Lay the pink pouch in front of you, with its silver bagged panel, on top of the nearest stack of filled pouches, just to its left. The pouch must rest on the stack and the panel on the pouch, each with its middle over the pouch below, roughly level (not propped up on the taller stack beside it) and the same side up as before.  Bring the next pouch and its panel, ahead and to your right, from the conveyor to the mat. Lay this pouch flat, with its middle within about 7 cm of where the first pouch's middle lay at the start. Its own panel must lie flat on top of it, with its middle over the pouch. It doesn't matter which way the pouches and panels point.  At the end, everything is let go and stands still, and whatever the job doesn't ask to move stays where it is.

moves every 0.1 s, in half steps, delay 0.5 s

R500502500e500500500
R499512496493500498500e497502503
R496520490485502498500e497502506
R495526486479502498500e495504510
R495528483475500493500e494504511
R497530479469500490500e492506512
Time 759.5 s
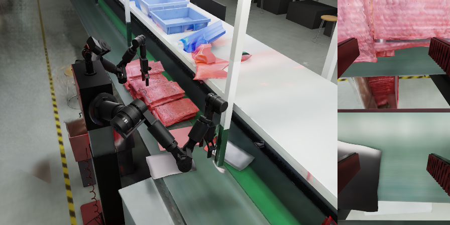C534 R549781568500600502538502408087e517751527 L454781767502600498535498406088e407754778

R498528474467500487500e494504514
R501522475463500483500e494504514
R506516473461498478500e492504515
R508506474462496473500e492504515
R513496475463494468500e491504514
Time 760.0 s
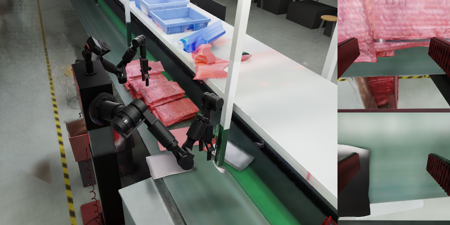C534 R549787563505598482536481409087e516751529 L454781767502600498535498406088e407754778

R516484482463490466500e494502514
R519474488468488462500e494500514
R519464497471486459500e495500512
R518456505475486458500e497498511
R518450514480484456500e498496513
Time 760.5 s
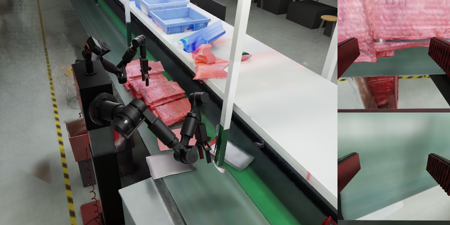C534 R551789556526583451528445421087e515752533 L454781767502600498535498406088e407754778

R515446519482482457500e498496510
R510448523486480461500e500496508
R506448527489480464500e501496507
R501452528493482469500e501496507
R497458527496484471500e500498506
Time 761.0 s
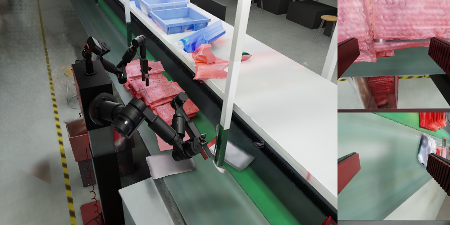C534 R557777556561550438506420441087e514751536 L454781767502600498535498406088e407754778

R497466524498486477500e500498503
R498476518498488486500e500498503
R497488511498492491500e500500500
R497496506e499500501
hold
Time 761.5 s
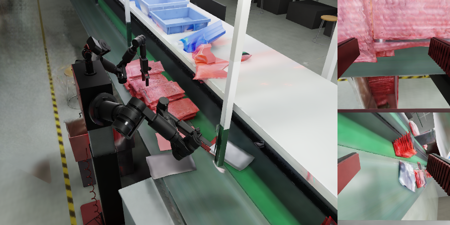C534 R558765561580526445491416446087e514750538 L454781767502600498535498406088e407754778

hold
hold
hold
R503502497497498497500e497502494
R512500492492496491500e498504480
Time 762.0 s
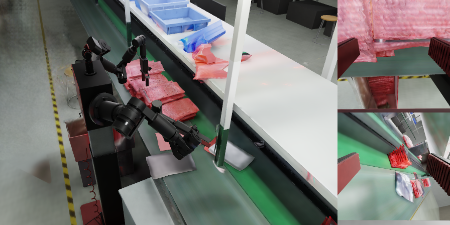C534 R557762564584520450487417446087e514750537 L454781767502600498535498406088e407754778

R521496484485490484500e496504460
R527492479477482475500e496504439
R528492480470474470500e494502422
R520496490465464467500e492496410
R504504502458452468500e489490399
R481518517453444472500e487482396
R449538530451434479500e485474397
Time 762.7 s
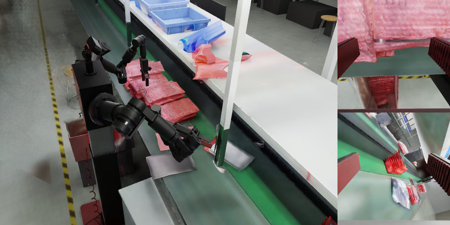C534 R561761562589505455481414453087e513750530 L454781767502600498535498406088e407754778

R415566537448424487500e484464396
R375592532448420499500e485456400
R338612517449418509500e486450410
R308620493451420517500e487446420
R288616465455424525500e489444431
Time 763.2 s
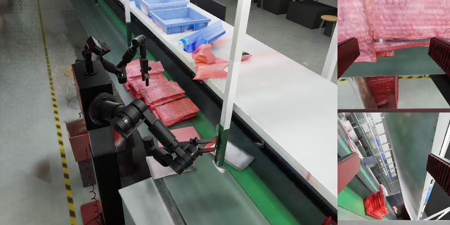C534 R559763565596471504473407474087e511747507 L454781767502600498535498406088e407754778

R282600441460430531500e493446444
R293578426465440529500e495450456
R320554423470452527500e496460466
R363532435479466524500e498470477
R419514458488480514500e499480487
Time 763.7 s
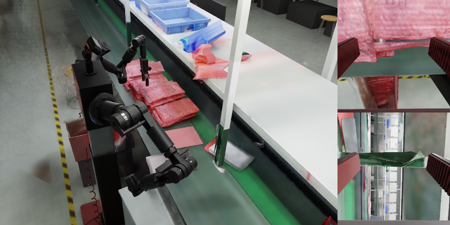C534 R517789568567495574491400502087e508736486 L454781767502600498535498406088e407754778

R467504481496492504500e500492494
R492502494
hold
hold
hold
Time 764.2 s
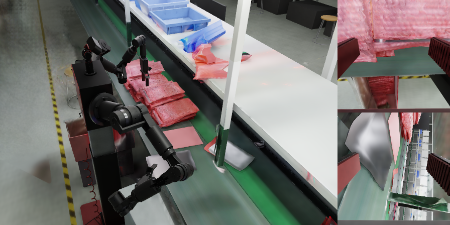C534 R477802553532525591508403524087e506727477 L454781767502600498535498406088e407754778

R501512504503500500500
R504522510506500497500
R505526512507500496500
R504526510509500498500
R502522509507500499500
R501522510506500497500
R504524510507500496500
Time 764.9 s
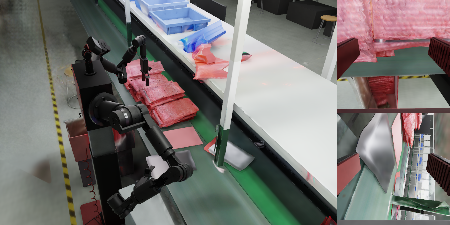C534 R477804553531524592507403522087e505728477 L454781767502600498535498406088e407754778

R504526510509500498500
R502526511509500498500
R502522509506500497500
R502520511507500496483
R505522514510500496483
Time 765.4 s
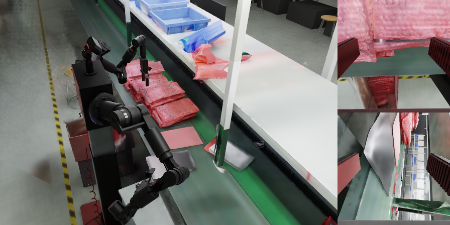C534 R478810555531517593505401516087e501736479 L454781767502600498535498406088e407754778

R505524517510500496487
R503524516510500496500
R502516511506500497500
R502510517504500496474
R507508523506500497474
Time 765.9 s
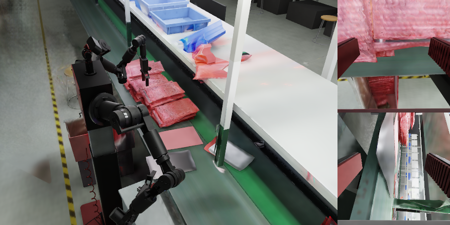C534 R479816558532509594503400509068e496743481 L454781767502600498535498406088e407754778

R509508527507500499481
R507508523
R504504513501500499462
R501500504501500499460
R499500501501500499471
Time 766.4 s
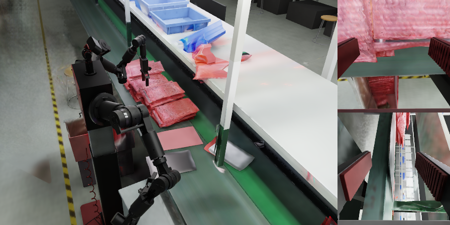C534 R480820563532502595500400502040e491750485 L454781767502600498535498406088e407754778

R500500500500500500491
R500500500500500500494
R500500500500500500494
R500500500500500500493
R500482500
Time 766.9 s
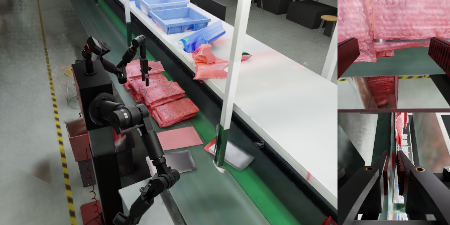C534 R481821565532500595500400500007e491752486 L454781767502600498535498406088e407754778

R500464500
R511444536
R522432572
R527424589
R525426585
R525424588
R527424589
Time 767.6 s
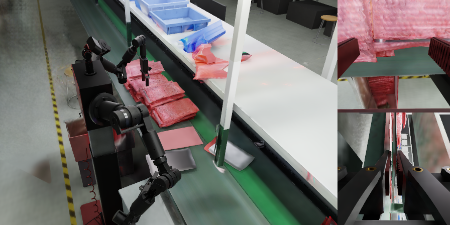C534 R482813570532501595500400501007e497747487 L454781767502600498535498406088e407754778

R516454553
R508484515
hold
hold
hold
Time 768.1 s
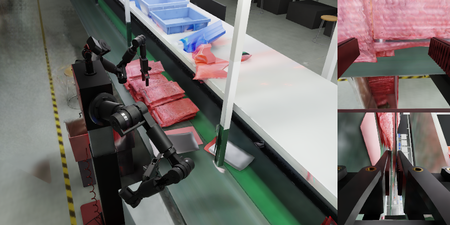C534 R488795591532500595500400500007e508738489 L454781767502600498535498406088e407754778

hold
R501502507501500501494e504502507
R505506523501500507494e513508529
R509510543501502513494e527514557
R507514561501500516493e537516585
R503518575496496517493e544512611
R502520582494492514493e549500631
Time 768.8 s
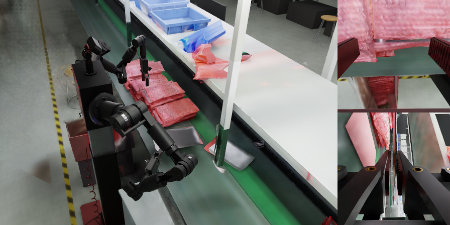C534 R489795592532500595501400500007e512736493 L454781767502600498535498406088e407754778

R500520581491490511494e548486645
R503518575487486504493e542470654
R512514567485486495494e534454650
R521508556486486488493e523446638
R527504545487488485493e514444617
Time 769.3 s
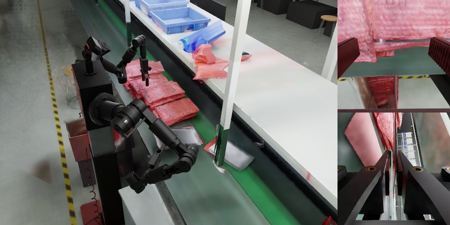C534 R491800607531507595514401503007e520737514 L454781767502600498535498406088e407754778

R528498534489490485493e507448588
R519496521495494491493e503466554
R508496509e502484523
hold
hold
